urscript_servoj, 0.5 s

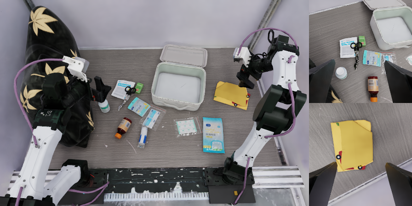R joints -23 111 103 -70 -33 -87, 408 -406 172, 38 44 -81, 89 -42 19, 89. L joints -5 51 51 -19 23 1, 300 213 288, 83 -47 -30, -46 -88 11, 90. Camera -170 -2 949, 50 0 -87, -1 -100 -1
servoj([-0.4010, 1.9334, 1.7929, -1.2159, -0.5819, -1.5187]) # right
rq_move(1) # right
servoj([-0.0937, 0.8864, 0.8863, -0.3289, 0.4046, 0.0180]) # left
rq_move(0) # left

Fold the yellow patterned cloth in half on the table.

servoj([-0.4032, 1.9428, 1.7939, -1.1796, -0.6114, -1.5376]) # right
